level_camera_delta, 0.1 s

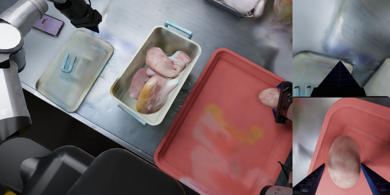R 530 880 171, 25 89 37, -5 40 -92, 92. L -205 859 460, 28 96 4, 96 -28 -2, 0. Camera 914, 0 98 20, 100 0 0

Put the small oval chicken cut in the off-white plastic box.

R502505499500501500458 L500500500500500500501
